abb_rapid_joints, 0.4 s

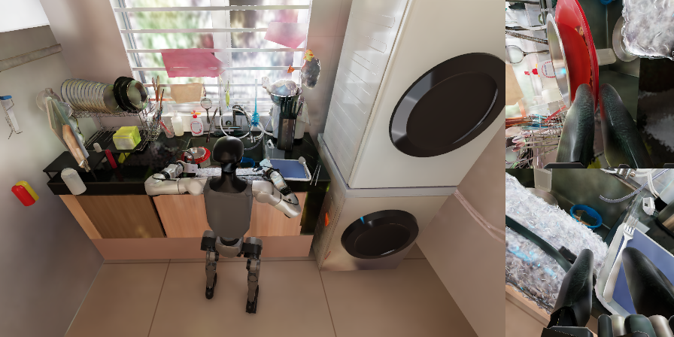R joints -10 -48 7 -34 20 42 12, 338 -133 68, 86 39 -33, 50 -75 43, 24. L joints 31 84 16 -15 7 -1 -8, 316 311 87, 90 -9 -42, -42 5 -91, 5. Camera -713 -182 886, 79 9 -61, 12 -99 0
T_ROB_R: MoveAbsJ [-9.9,-47.7,7.3,-34.4,20.1,42.3,12.4], vmax, fine, tool0;
T_ROB_R: g_MoveTo 24.1;
T_ROB_L: MoveAbsJ [31.3,84.2,16.1,-15.2,6.7,-0.5,-8.1], vmax, fine, tool0;
T_ROB_L: g_MoveTo 5.3;

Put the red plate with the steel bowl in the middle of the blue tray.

T_ROB_R: MoveAbsJ [-16.2,-59.1,17.5,-29.5,5.0,21.4,21.8], vmax, fine, tool0;
T_ROB_R: g_MoveTo 24.9;
T_ROB_L: MoveAbsJ [9.0,87.2,-4.5,-20.8,8.3,-2.1,-9.9], vmax, fine, tool0;
T_ROB_L: g_MoveTo 0.0;
